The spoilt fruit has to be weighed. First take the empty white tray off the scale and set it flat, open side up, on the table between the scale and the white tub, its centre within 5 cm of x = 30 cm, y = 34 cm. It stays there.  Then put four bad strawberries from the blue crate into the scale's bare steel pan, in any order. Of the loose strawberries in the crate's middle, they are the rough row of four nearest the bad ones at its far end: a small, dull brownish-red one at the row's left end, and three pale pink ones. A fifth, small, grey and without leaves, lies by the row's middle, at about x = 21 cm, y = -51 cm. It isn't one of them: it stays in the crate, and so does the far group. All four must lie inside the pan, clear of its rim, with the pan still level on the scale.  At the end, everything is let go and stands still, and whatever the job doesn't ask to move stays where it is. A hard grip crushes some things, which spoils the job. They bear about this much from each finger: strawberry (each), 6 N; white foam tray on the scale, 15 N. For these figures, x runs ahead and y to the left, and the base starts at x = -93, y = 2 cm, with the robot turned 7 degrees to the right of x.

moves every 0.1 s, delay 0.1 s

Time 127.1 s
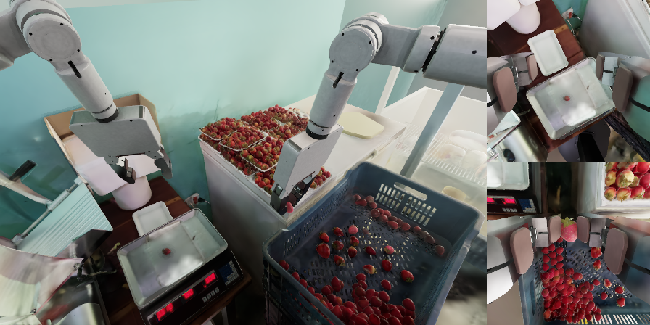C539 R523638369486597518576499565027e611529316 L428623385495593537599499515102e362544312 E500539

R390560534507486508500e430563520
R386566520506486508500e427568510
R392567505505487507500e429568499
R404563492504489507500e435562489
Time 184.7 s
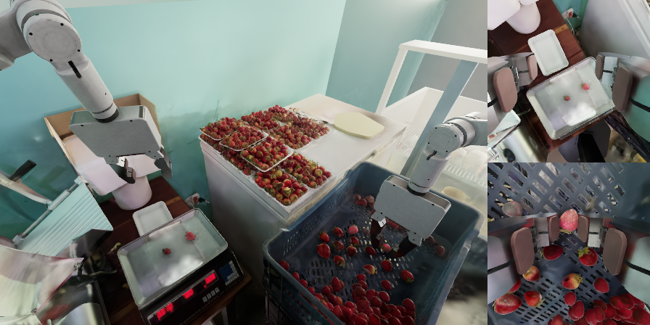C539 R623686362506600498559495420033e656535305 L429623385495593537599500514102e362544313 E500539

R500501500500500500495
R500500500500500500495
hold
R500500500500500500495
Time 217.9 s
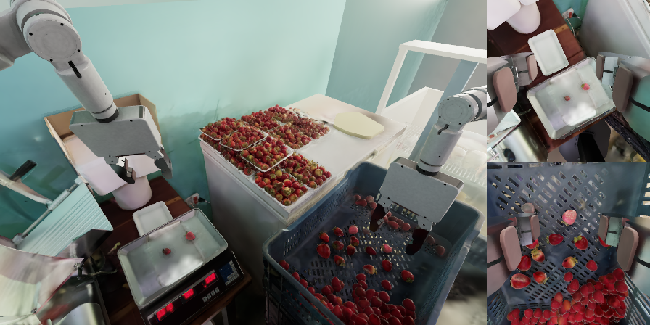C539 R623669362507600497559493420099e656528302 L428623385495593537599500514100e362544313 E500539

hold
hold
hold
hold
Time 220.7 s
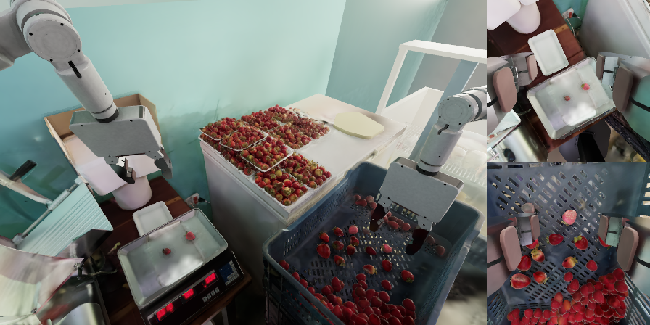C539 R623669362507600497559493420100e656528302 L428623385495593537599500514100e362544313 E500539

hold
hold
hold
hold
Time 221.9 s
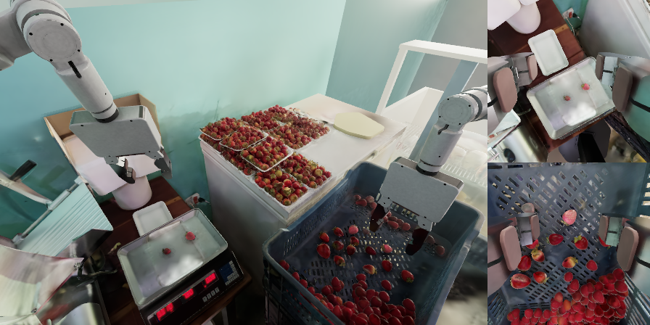C539 R623669362507600497559493420100e656528302 L428623385495593537599500514102e362544313 E500539

hold
hold
hold
hold
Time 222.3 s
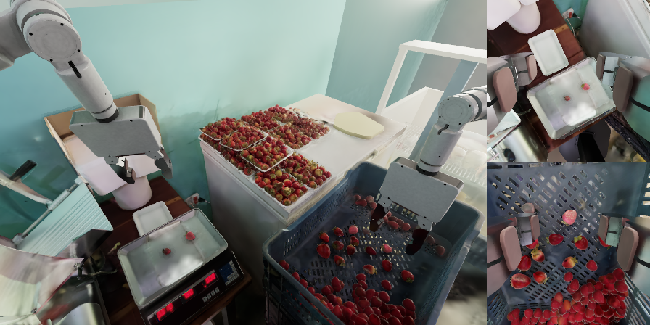C539 R623669362507600497559493420100e656528302 L428623385495593537599500514100e362544313 E500539

hold
hold
hold
hold
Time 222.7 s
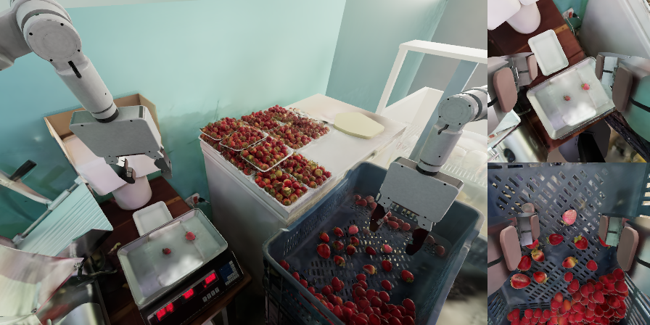C539 R623669362507600497559493420100e656528302 L428623385495593537599500514102e362544313 E500539

hold
hold
hold
hold
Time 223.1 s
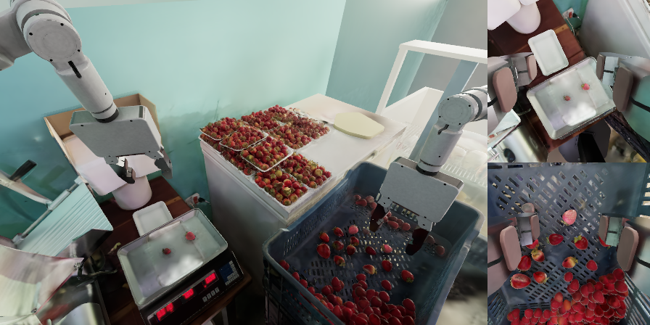C539 R623669362507600497559493420100e656528302 L428623385495593537599500514101e362544313 E500539

hold
hold
hold
hold
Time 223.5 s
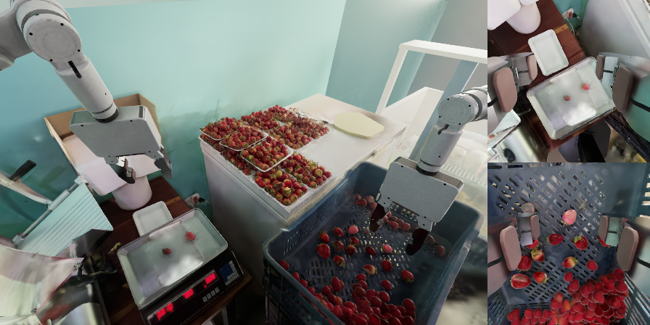C539 R623669362507600497559493420100e656528302 L428623385495593537599500514100e362544313 E500539

hold
hold
hold
hold
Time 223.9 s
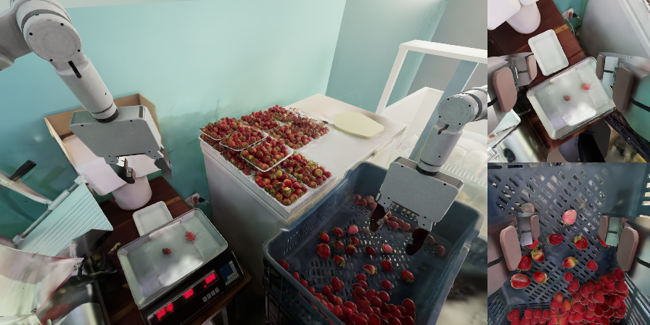C539 R623669362507600497559493420100e656528302 L428623385495593537599500514102e362544313 E500539

hold
hold
hold
hold
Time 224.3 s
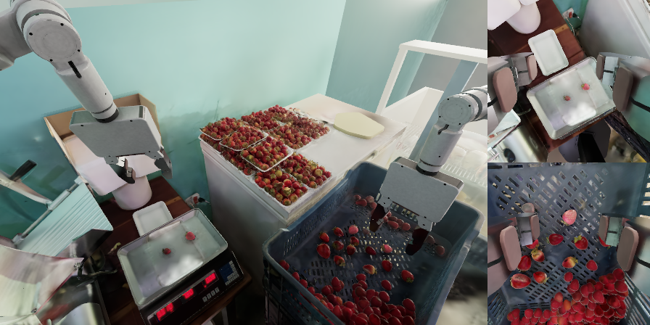C539 R623669362507600497559493420100e656528302 L428623385495593537599500514100e362544313 E500539

hold
hold
hold
hold
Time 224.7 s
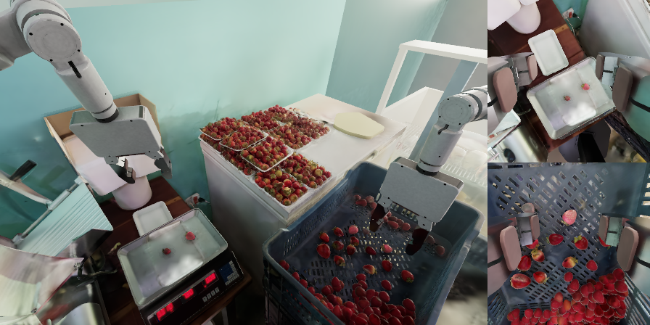C539 R623669362507600497559493420100e656528302 L428623385495593537599500514102e362544313 E500539

hold
hold
hold
hold
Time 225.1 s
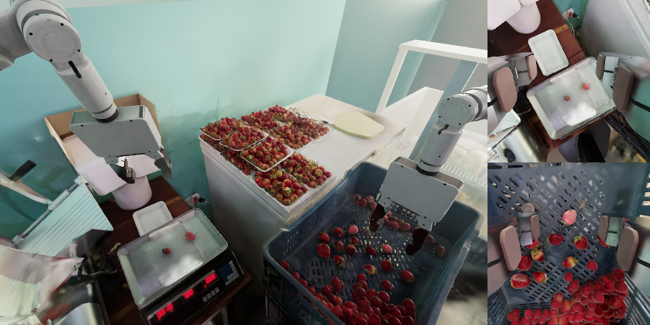C539 R623669362507600497559493420100e656528302 L428623385495593537599500514100e362544313 E500539

hold
hold
hold
hold
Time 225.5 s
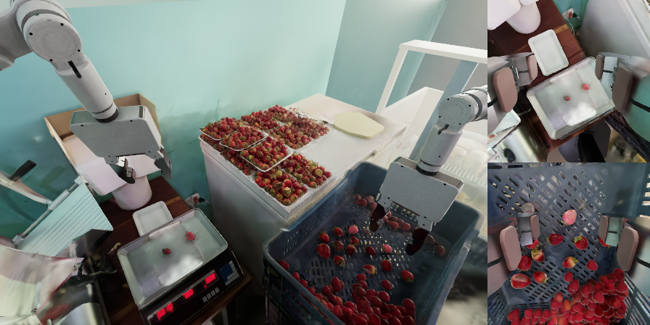C539 R623669362507600497559493420100e656528302 L428623385495593537599500514102e362544313 E500539

hold
hold
hold
hold
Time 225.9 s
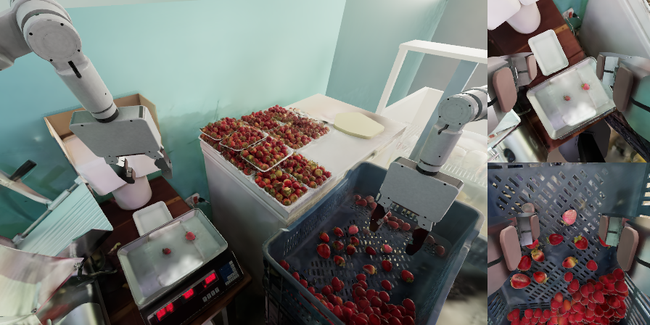C539 R623669362507600497559493420100e656528301 L428623385495593537599500514100e362544313 E500539

hold
hold
hold
hold
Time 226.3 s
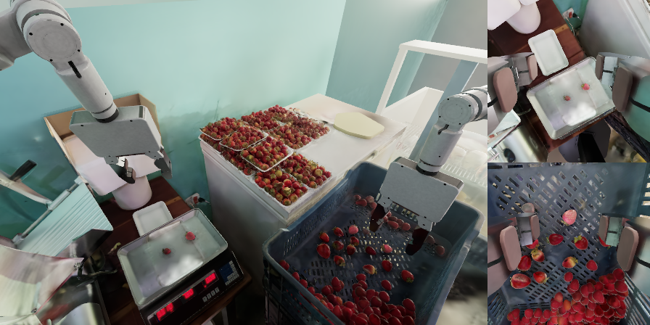C539 R623669362507600497559493420100e656528301 L428623385495593537599500514102e362544313 E500539

hold
hold
hold
hold
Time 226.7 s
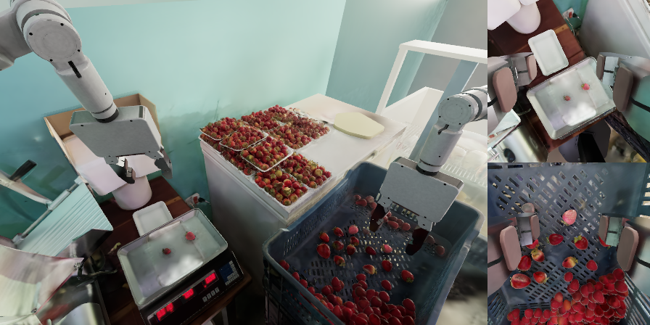C539 R623669362507600497559493420100e656528301 L428623385495593537599500514101e362544313 E500539

hold
hold
hold
hold
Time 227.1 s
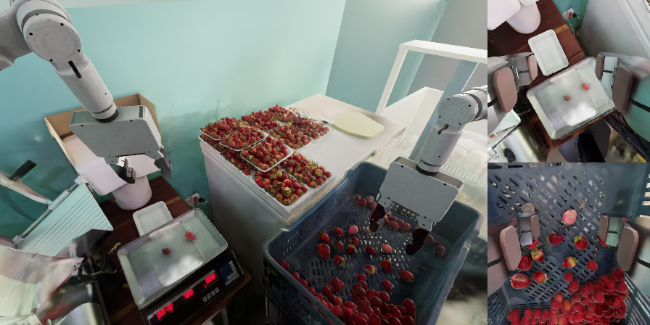C539 R623669362507600497559493420100e656528301 L428623385495593537599500514102e362544313 E500539

R500505500501508500495
R500509500502515500495
R501512499502517500495
R502513499501517500495
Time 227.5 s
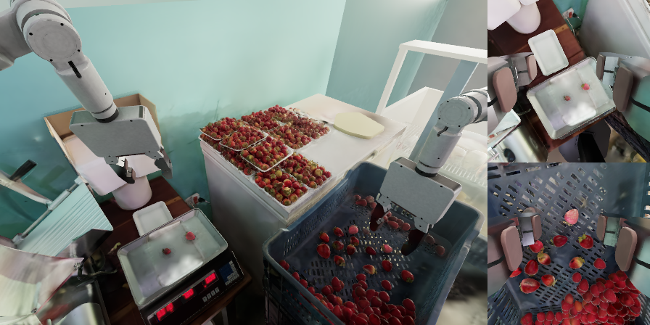C539 R622672362506600498544496410091e656528302 L428623385495593537599500514101e362544313 E500539

R502513499501517500495
R501512499501516499495
R501508499500510499495
R500507499500503500495
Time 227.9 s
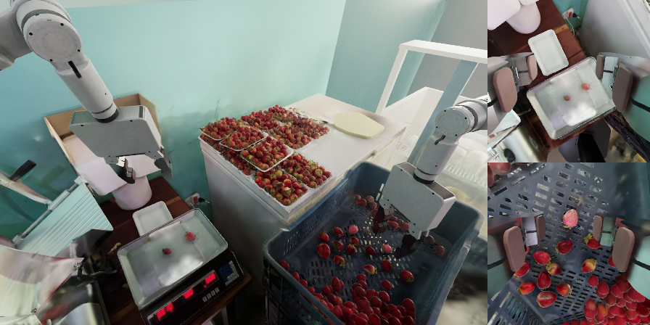C539 R623676362507600498524496403083e655529303 L428623385495593537599500514101e362544313 E500539

R500508500500500500495
R501509499500500500495
R501509499500500500495
R501507500500500500495
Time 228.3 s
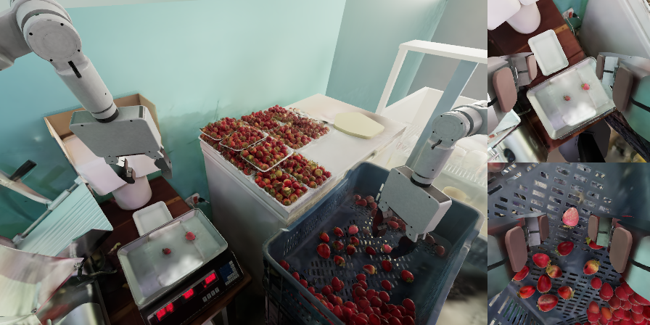C539 R623679362506600498524497403073e655531303 L428623385495593537599500514102e362544313 E500539

R500506499500500500495
R500506499500500500495
R501505500500500500495
R501505500500500500509
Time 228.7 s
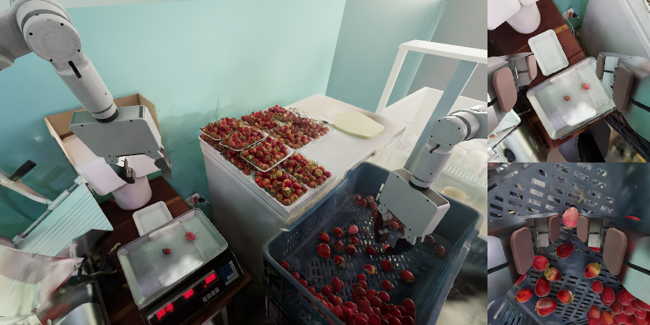C539 R623682362506600498524497403060e655532304 L428623385495593537599500514100e362544313 E500539

R500505500500500500495
R500504500500500500514
R500503500
R501502500
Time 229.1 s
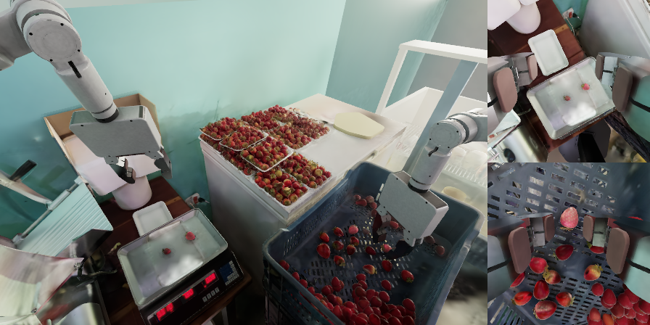C539 R623683362506600498524497403047e655533304 L428623385495593537599500514102e362544313 E500539

R501503499
R500503500
R500503500
hold
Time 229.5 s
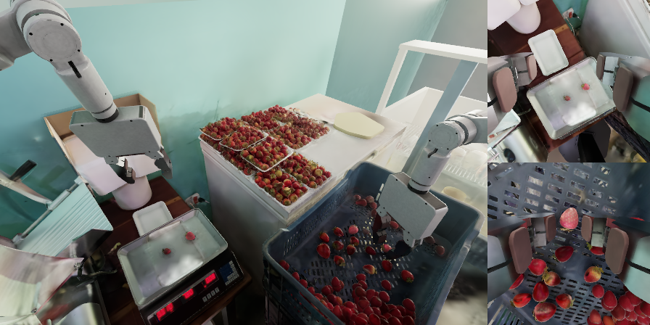C539 R623685362506600498524497403048e655533305 L428623385495593537599500514100e362544313 E500539

R500501500500500500495
R500502500500500500495
R500502500
R501502500
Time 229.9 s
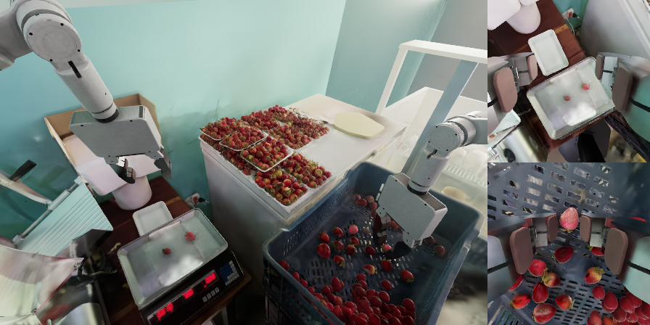C539 R623685361506600498524497403043e655534305 L428623385495593537599500514102e362544313 E500539

R501503500
R500503500
hold
R501501499500501500495
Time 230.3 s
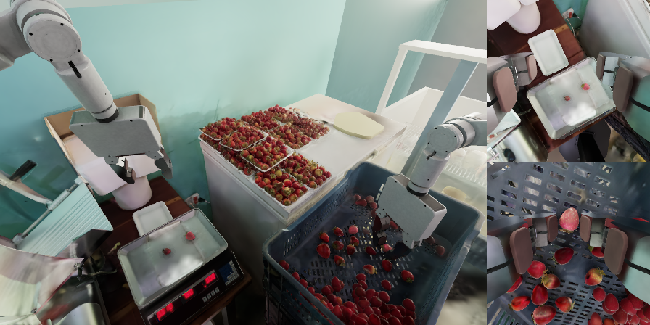C539 R623686361506600498524497403044e655534305 L428623385495593537599500514100e362544313 E500539

R501501500500501500495
R500501500500500500495
R500500500500500500495
R500500500500500500495
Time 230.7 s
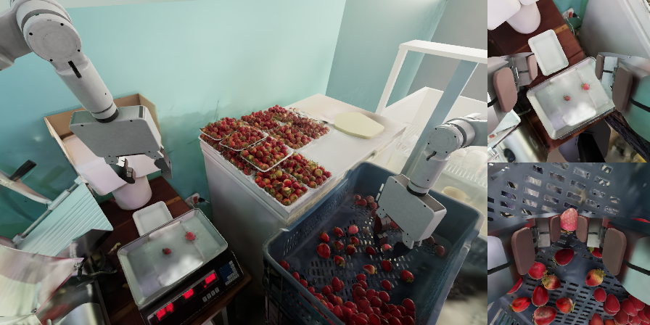C539 R623686362506600498523497403032e655534305 L428623385495593537599500514102e362544313 E500539

R500500500500500500495
R500500500500500500496
R500500500500500500495
R500500500500500500505
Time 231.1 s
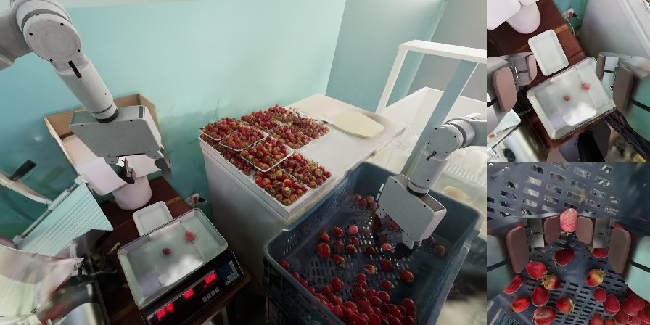C539 R623686362506600498523497403022e655534305 L428623385495593537599500514100e362544313 E500539

hold
hold
hold
hold
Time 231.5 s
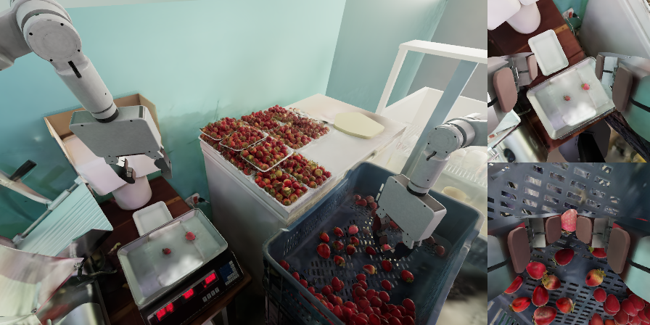C539 R623686362506600498523497403021e655534305 L428623385495593537599500514102e362544313 E500539

hold
hold
hold
hold
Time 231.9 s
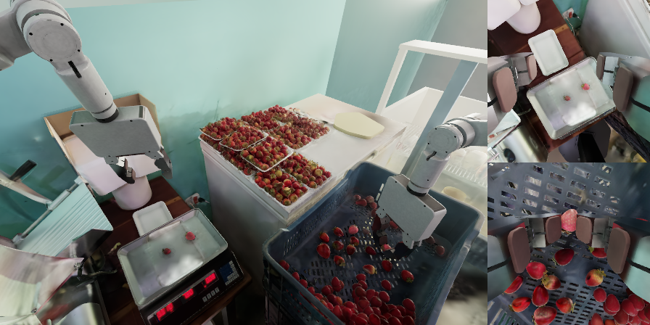C539 R623686362506600498523497403021e655534305 L428623385495593537599500514101e362544313 E500539

hold
hold
hold
hold
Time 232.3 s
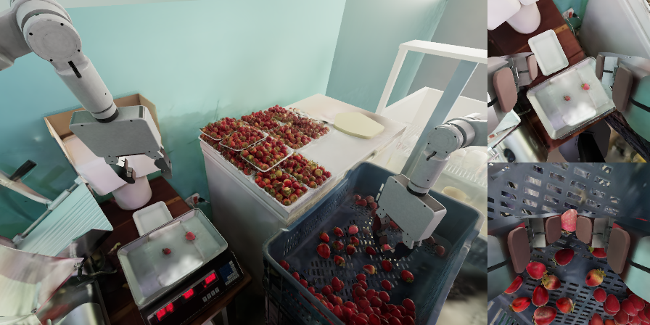C539 R623686362506600498523497403021e655534305 L428623385495593537599500514101e362544313 E500539

hold
hold
hold
hold
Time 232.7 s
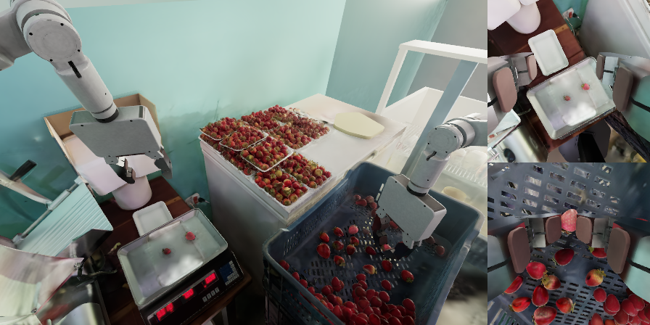C539 R623686362506600498523497403021e655534305 L428623385495593537599500514102e362544313 E500539

hold
hold
hold
hold
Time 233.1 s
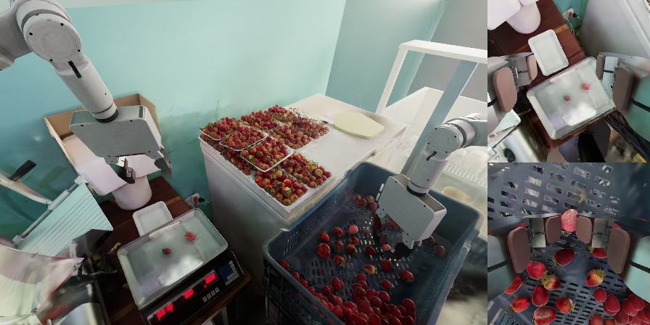C539 R623686362506600498523497403021e655534305 L428623385495593537599500514100e362544313 E500539

hold
hold
hold
hold
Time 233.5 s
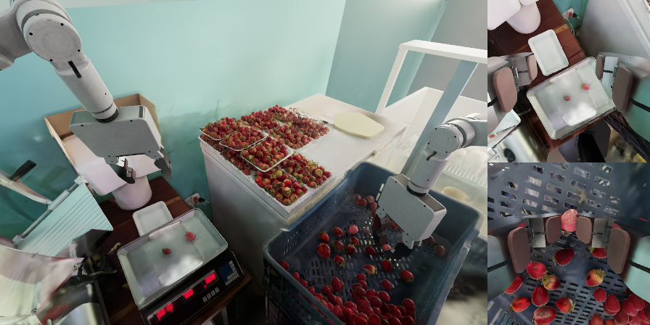C539 R623686362506600498523497403021e655534305 L428623385495593537599500514102e362544313 E500539

hold
hold
hold
hold
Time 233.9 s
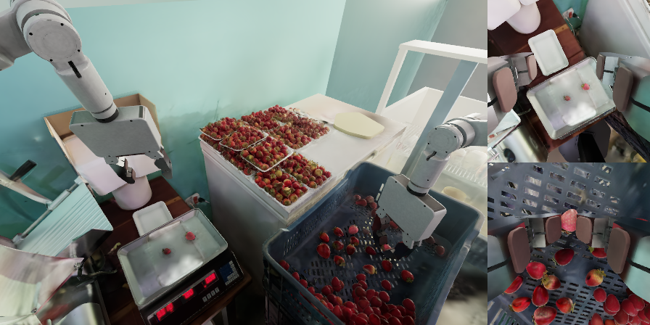C539 R623686362506600498523497403021e655534305 L428623385495593537599500514100e362544313 E500539

hold
hold
hold
hold
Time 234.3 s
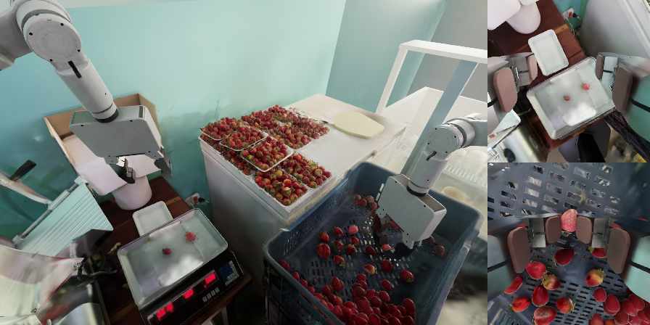C539 R623686362506600498523497403021e655534305 L428623385495593537599500514102e362544313 E500539

hold
hold
hold
hold
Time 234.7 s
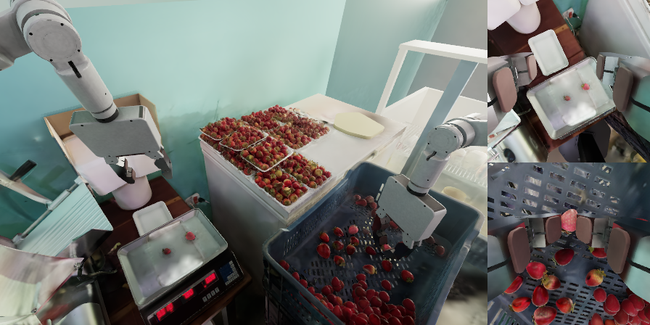C539 R623686362506600498523497403021e655534305 L428623385495593537599500514100e362544313 E500539

hold
hold
R500499500
hold
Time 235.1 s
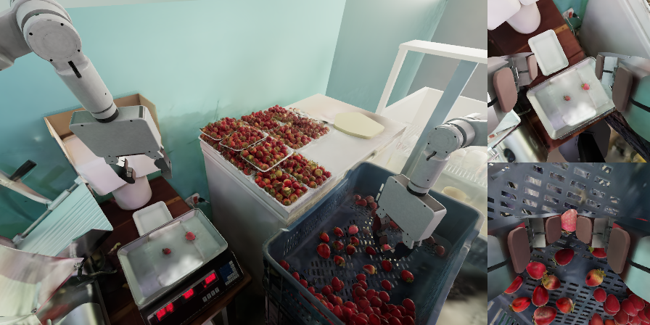C539 R623686362506600498523497403021e655534305 L428623385495593537599500514102e362544313 E500539

hold
hold
hold
hold
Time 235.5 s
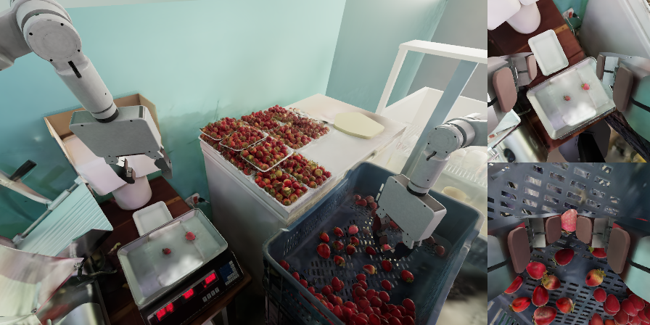C539 R623686362506600498523497403021e655534305 L428623385495593537599500514101e362544313 E500539

hold
hold
hold
hold
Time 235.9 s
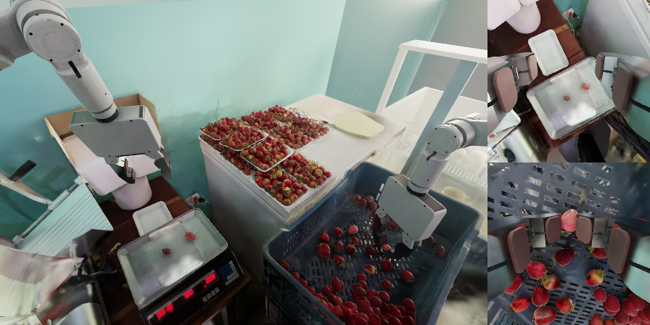C539 R623686362506600498523497403021e655534305 L428623385495593537599500514102e362544313 E500539

hold
hold
hold
hold
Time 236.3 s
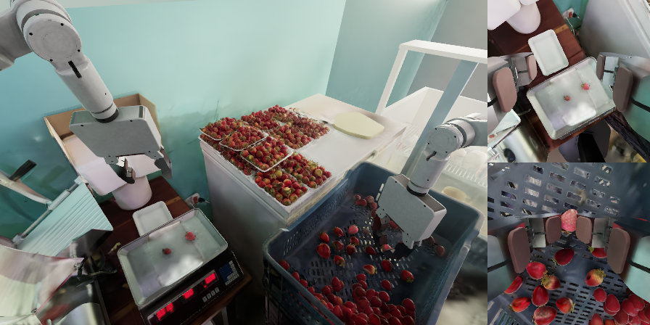C539 R623686362506600498523497403021e655534305 L428623385495593537599500514101e362544313 E500539

hold
hold
hold
hold
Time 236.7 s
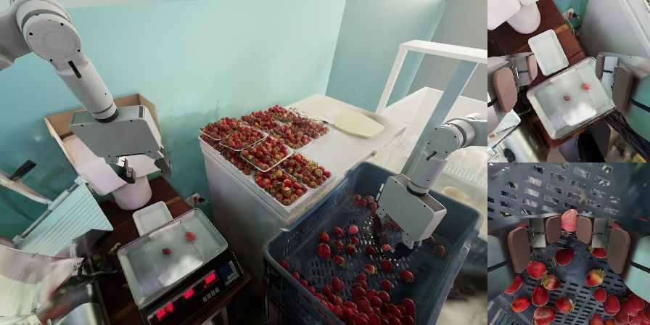C539 R623686362506600498523497403021e655534305 L428623385495593537599500514101e362544313 E500539

hold
hold
hold
hold
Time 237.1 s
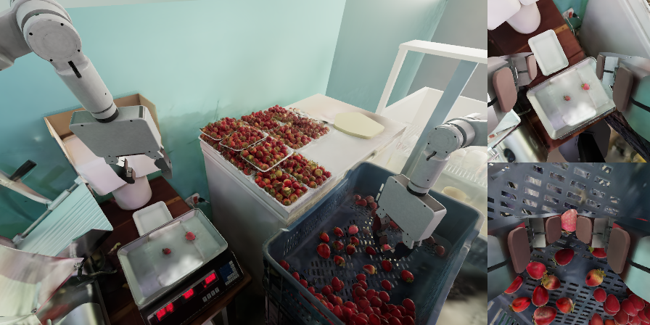C539 R623686362506600498523497403021e655534305 L428623385495593537599500514102e362544313 E500539

hold
hold
hold
hold
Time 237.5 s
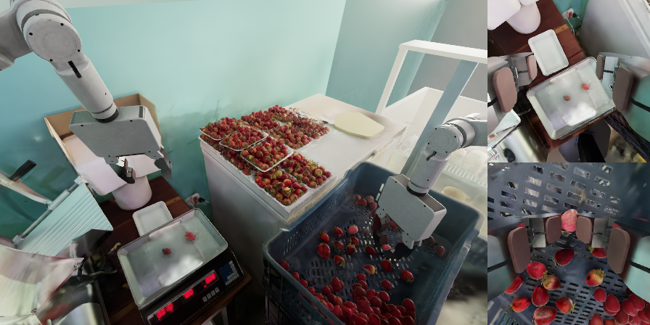C539 R623686362506600498523497403021e655534305 L428623385495593537599500514100e362544313 E500539

hold
hold
hold
hold
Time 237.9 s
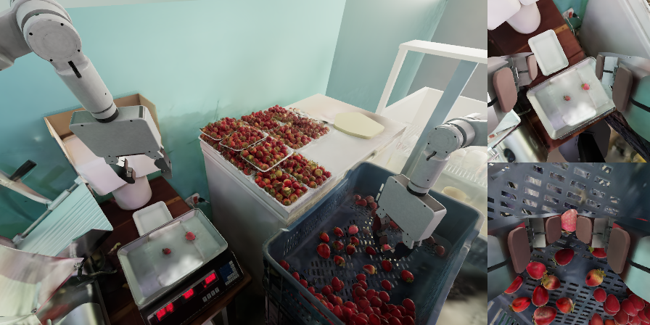C539 R623686362506600498523497403021e655534305 L428623385495593537599500514102e362544313 E500539

hold
hold
hold
hold
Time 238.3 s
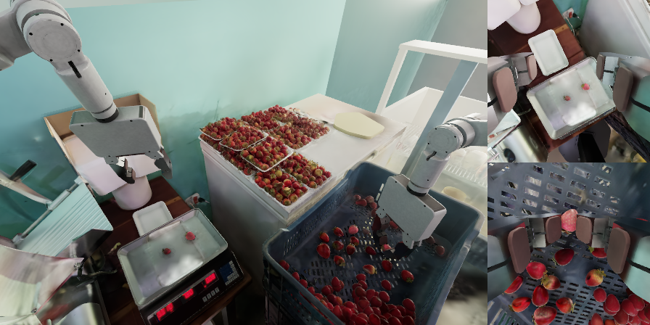C539 R623686362506600498523497403021e655534305 L428623385495593537599500514100e362544313 E500539

hold
hold
hold
hold
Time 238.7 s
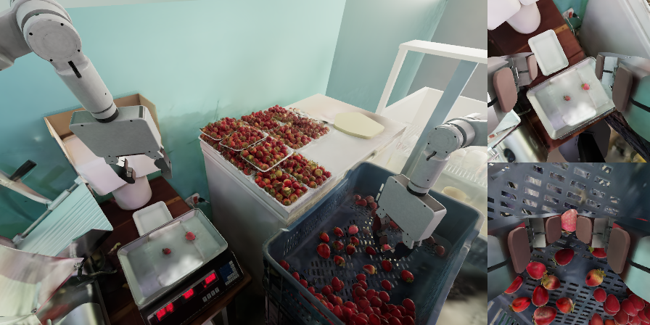C539 R623686362506600498523497403021e655534305 L428623385495593537599500514102e362544313 E500539

hold
hold
hold
hold
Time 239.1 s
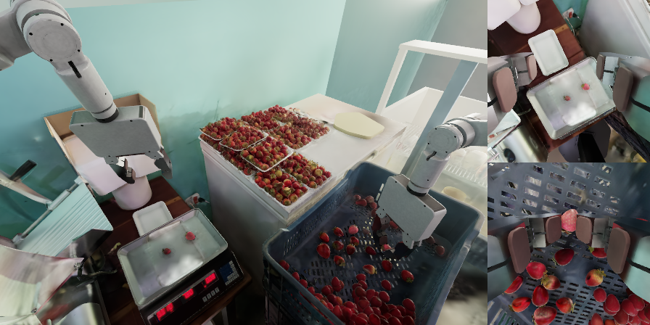C539 R623686362506600498523497403021e655534305 L428623385495593537599500514100e362544313 E500539

hold
hold
hold
hold
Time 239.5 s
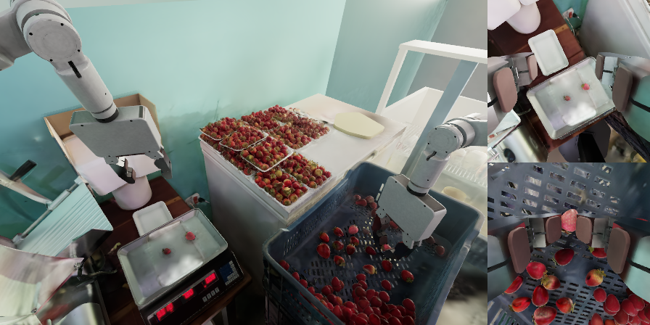C539 R623686362506600498523497403021e655534305 L428623385495593537599500514102e362544313 E500539

hold
hold
hold
hold
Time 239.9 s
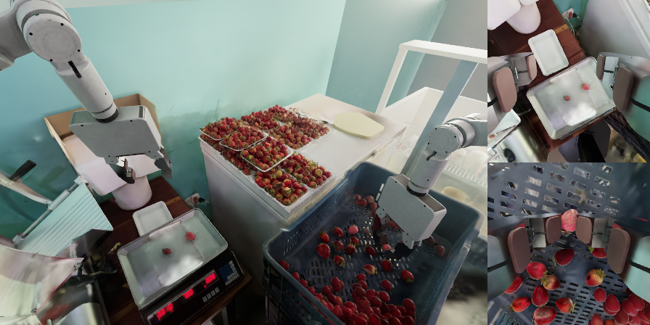C539 R623686362506600498523497403021e655534305 L428623385495593537599500514100e362544313 E500539

hold
hold
hold
hold
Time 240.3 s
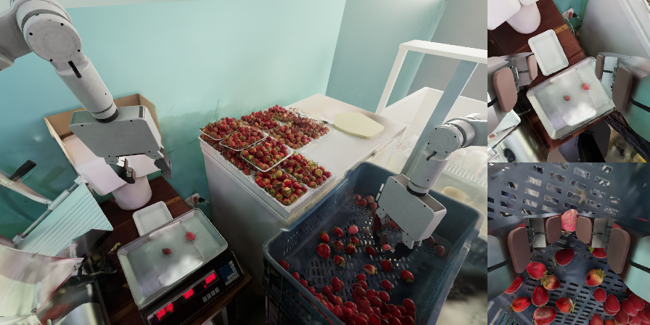C539 R623686362506600498523497403021e655534305 L428623385495593537599500514102e362544313 E500539

hold
hold
hold
hold
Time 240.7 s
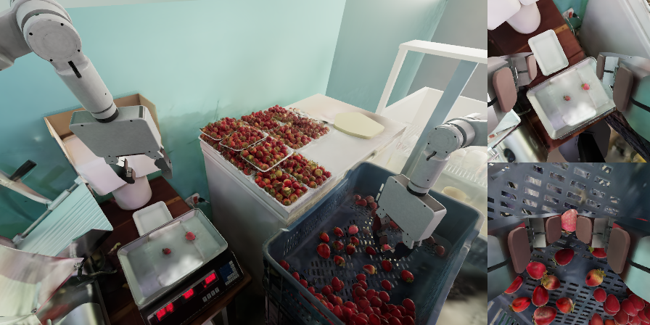C539 R623686362506600498523497403021e655534305 L428623385495593537599500514100e362544313 E500539

hold
hold
hold
hold
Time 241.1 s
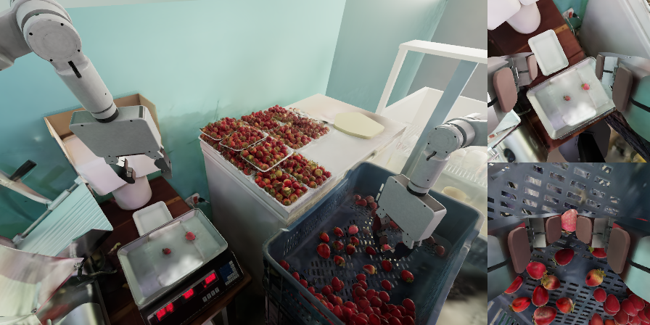C539 R623686362506600498523497403021e655534305 L428623385495593537599500514101e362544313 E500539

hold
hold
hold
hold
